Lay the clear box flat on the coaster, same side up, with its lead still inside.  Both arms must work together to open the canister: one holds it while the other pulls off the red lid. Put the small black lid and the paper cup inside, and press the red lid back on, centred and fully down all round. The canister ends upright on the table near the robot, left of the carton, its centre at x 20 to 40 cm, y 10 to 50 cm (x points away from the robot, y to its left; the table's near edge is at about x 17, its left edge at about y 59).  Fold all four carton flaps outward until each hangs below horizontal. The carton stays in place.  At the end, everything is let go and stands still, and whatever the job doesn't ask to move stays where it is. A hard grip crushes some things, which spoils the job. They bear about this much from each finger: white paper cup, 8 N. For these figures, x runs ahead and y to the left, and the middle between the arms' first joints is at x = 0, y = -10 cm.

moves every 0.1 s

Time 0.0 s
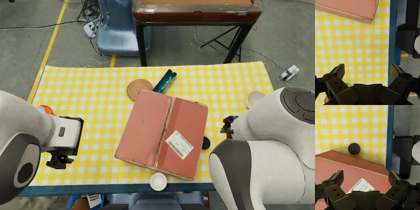C567 R553638277501600499499499400085e554554159 L429638278499600501498501400085e430554159

L490504506500492500500
L480508513500484500500
L470512518500476500500
L465516522499473500500
L463518524498472499500
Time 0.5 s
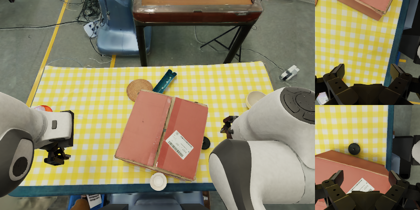C567 R553638277501600499499499400085e554554159 L421640281499600502520503402085e432552162

L463519526498472499500
L464518527498472499500
L464518527498471500500
L465517526497471500500
L464517526498472500500
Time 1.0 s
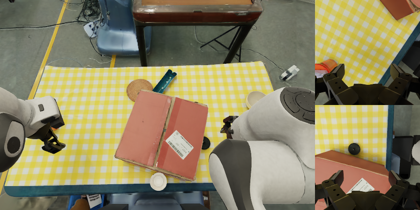C567 R553638277501600499499499400085e554554159 L408645289499600502553502415085e433548175

L464517526498472500500
L463517526498472500500
L463517525498472500500
L463518526498472500500
L462518526498472500500
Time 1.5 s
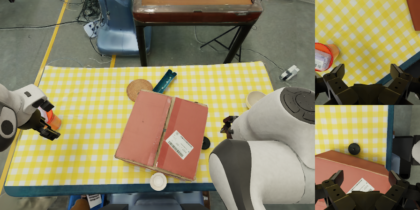C567 R553638277501600499499499400085e554554159 L397649296499600501577501437085e431546187

L462518526498472500500
L462518526498472500500
L462518525499472500500
L462519525499472500500
L462519525499472500500
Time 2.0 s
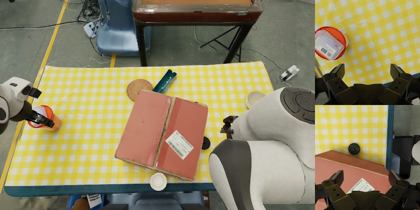C567 R553638277501600499499499400085e554554159 L383655304500600501596501471085e426546201

L462519525499471500500
L462518526499471500500
L462518526499472500500
L462519526499472500500
L462519526499472500500
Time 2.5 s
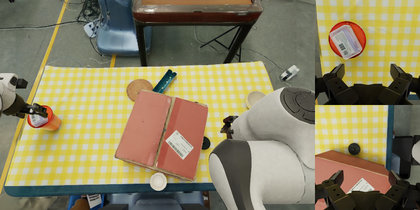C567 R553638277501600499499499400085e554554159 L372659311500600501600500503085e420548212

L463519525499473499500
L472515520499480499500
L476514519499482499500
L479513517500483499500
L481512515500483499500
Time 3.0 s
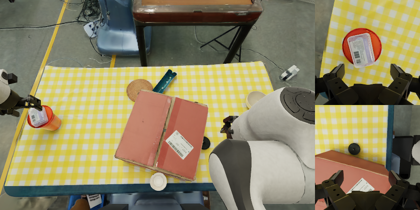C567 R553638277501600499499499400085e554554159 L361664317499600500595501531085e414551222

L485510512500487499500
L489512510500491499500
L493514507500494498500
L496515506500495498500
L496516505500496499500
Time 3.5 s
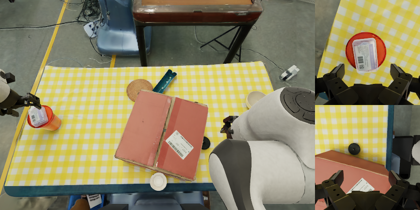C567 R553638277501600499499499400085e554554159 L358667319499600499592501539085e412553225

L496515505501496499500
L496515505501496499500
L496513505501497499500
L497510504500497499500
L498508503500497499500
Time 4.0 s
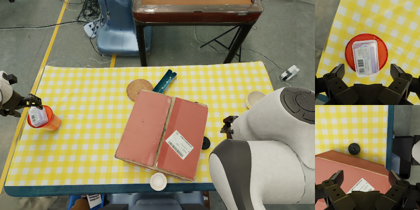C567 R553638277501600499499499400085e554554159 L357670319499600499592501540085e411554227

L498506503500497499500
L498505503
L498505503
L498505503
L499504503
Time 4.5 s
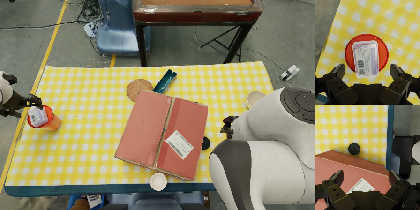C567 R553638277501600499499499400085e554554159 L357671320500600499591501542085e411555228

L499502502
hold
hold
hold
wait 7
L500506498500496500500
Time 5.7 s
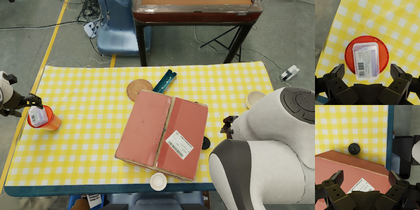C567 R553638277501600499499499400085e554554159 L356671320500600500590500543085e411555229

L499513497500491500500
L499520497500492500500
L500524498500495500500
L500524499
L501522500
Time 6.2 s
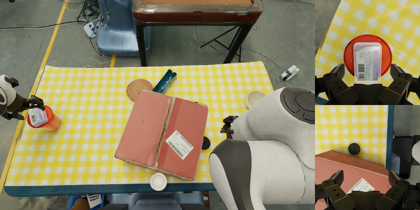C567 R553638277501600499499499400085e554554159 L356676320500600499587500549085e410556230

L500518501
L500515501
L500512500
L500512500
L501513500
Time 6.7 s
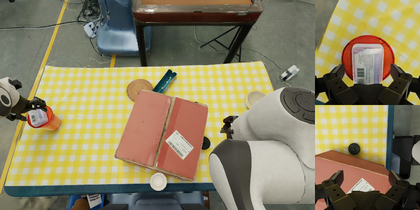C567 R553638277501600499499499400085e554554159 L356680320500600499587500549085e409557232

L501511500
L501509500501500500460
L501507500501500500460
L500505500501500500460
L500505499500501500460
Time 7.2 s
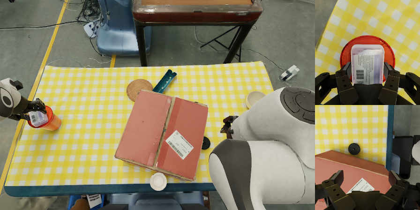C567 R553638277501600499499499400085e554554159 L356682320500600500587500550058e409558233

L500504499500501500460
L500505499500501500460
L500505499500501500460
L500504499
L500504499
L500504499
L500504499
L500504499
L500504499
L500504499
L500504499
L500504499
L500504499
L500504499
L500504499
L500504499
L500504499
L500504499
L500504499
L500504499
L501493499
L501482499
L506477501
L511472503500502500490
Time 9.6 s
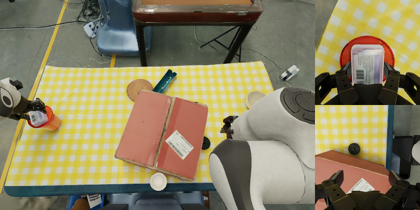C567 R553638277501600499499499400085e554554159 L356681321500600500587500549058e409558233

L524473509499504500490
L536476513499505500490
L531480510499504500490
L534484511499504500490
L536486511498504500490
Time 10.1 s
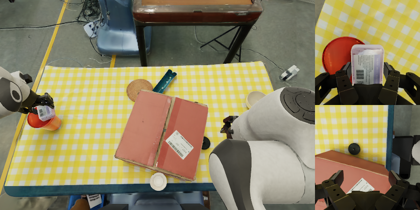C567 R553638277501600499499499400085e554554159 L367678326500600501590499544058e413557232

L540486512498505500490
L531486508498503500490
L532486509499503501490
L532486511499504501490
L537486514499505501490
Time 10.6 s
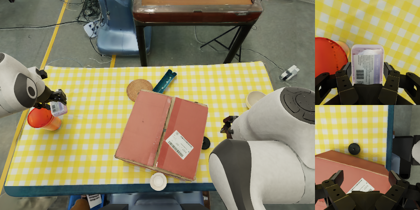C567 R553638277501600499499499400085e554554159 L381678331501600501592498538058e416557234

L528486510498504501490
L530486512498504502490
L531487513498504502490
L536488516498505502490
L526489513498503502490
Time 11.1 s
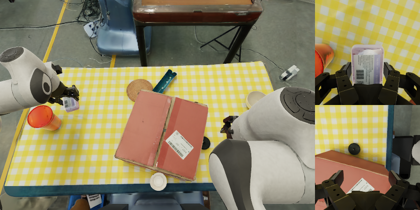C567 R553638277501600499499499400085e554554159 L395676337502600502595497532058e419557235

L527490515498504503490
L528492517498504503490
L533493520498505503490
L525494516498504502490
L527494517498504503490
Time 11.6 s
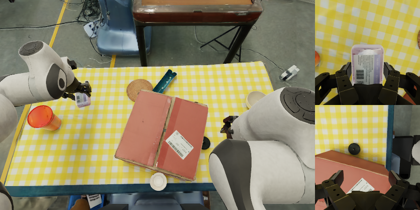C567 R553638277501600499499499400085e554554159 L407676342502600502596497527058e422557236

L528494518497504503490
L534493521498505503490
L525493518498504503490
L527493519498504503490
L528493519498504503490
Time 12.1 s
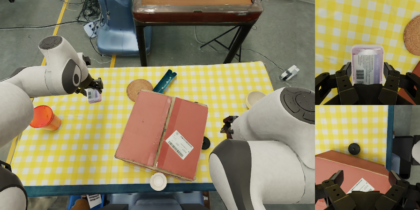C567 R553638277501600499499499400085e554554159 L420676348502600502598497520058e425560241

L533493521498505503490
L525492518498503503490
L527493519498504503490
L528493520498504503490
L533492522499505503490
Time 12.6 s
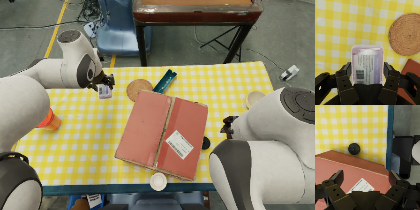C567 R553638277501600499499499400085e554554159 L433676353503600501599497514058e428563245

L524492518499503503490
L527492519499503503490
L528492520498504503490
L533492523499505503490
L525492520499503503490
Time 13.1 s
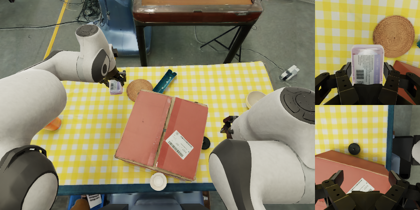C567 R553638277501600499499499400085e554554159 L445676358503600501600497508058e431566249

L527493521499503503490
L528493521499504503490
L533492524499505503490
L524491520499503503490
L526494521499503504490
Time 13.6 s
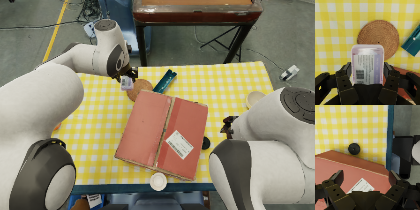C567 R553638277501600499499499400085e554554159 L459677365503600500600497501058e435572254

L528497522499504504490
L520496519500503503490
L518504518500502503490
L515510517500501503490
L509521514499500503490
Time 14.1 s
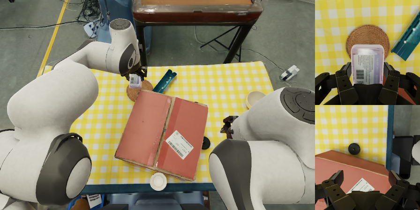C567 R553638277501600499499499400085e554554159 L469681369503600500600497496058e439579259

L505530512499500503490
L500537511
L497537511501499503490
L496525511502498503490
L495518510502498503490
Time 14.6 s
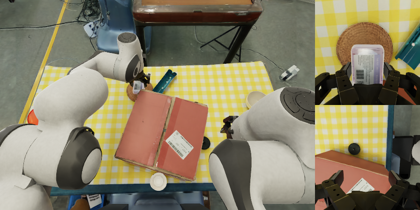C567 R553638277501600499499499400085e554554159 L471696370503600498600497495058e441587264

L495512510502499503490
L494508510502499503490
L495503510502499503490
L495502510502499503490
L495501510502499503490
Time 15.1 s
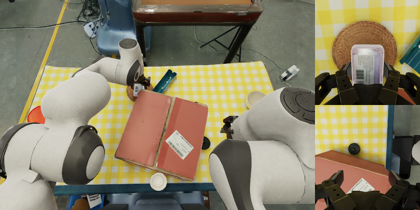C567 R553638277501600499499499400085e554554159 L471704370503600498600497495058e441590266

L495501510502499503490
L495501510502499503490
L495501510501499503490
L495501510501499503490
L495500510502499503490
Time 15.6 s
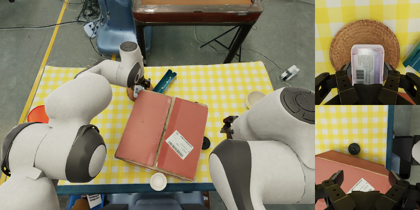C567 R553638277501600499499499400085e554554159 L471708369503600498600497496058e441592267

L495497510502499503490
L495494510502499503490
L495492510502499503490
L495491510502499503490
L496491510502499503490
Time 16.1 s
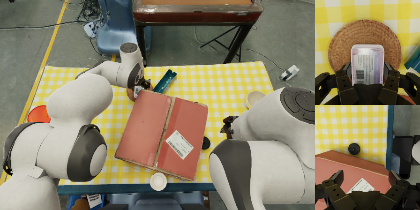C567 R553638277501600499499499400085e554554159 L471709370503600499600497496058e441593268

L496491510501499503490
L496492508
L497495504
L498498501
hold
